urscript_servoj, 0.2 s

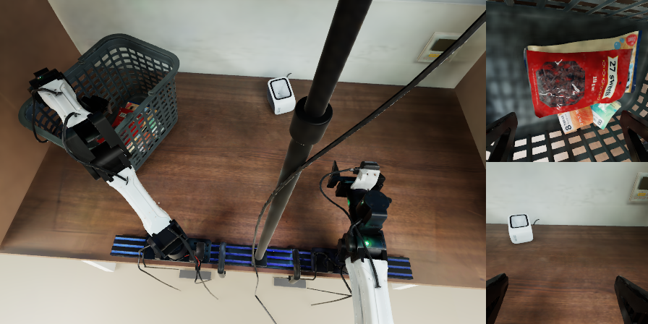R joints -1 2 0 -5 0 2, 246 -250 171, 99 -1 -12, -1 -100 0, 95. L joints 46 123 116 -75 17 -24, 345 538 158, 30 -10 -95, 89 -34 31, 96. Camera -191 47 913, 50 3 -87, 7 -100 1
servoj([-0.0130, 0.0285, 0.0002, -0.0918, -0.0008, 0.0300]) # right
rq_move(2) # right
servoj([0.7982, 2.1388, 2.0176, -1.3031, 0.2914, -0.4199]) # left
rq_move(0) # left

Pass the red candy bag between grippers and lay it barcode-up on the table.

rq_move(0) # right
servoj([0.7964, 2.1569, 2.0174, -1.2991, 0.3124, -0.4355]) # left
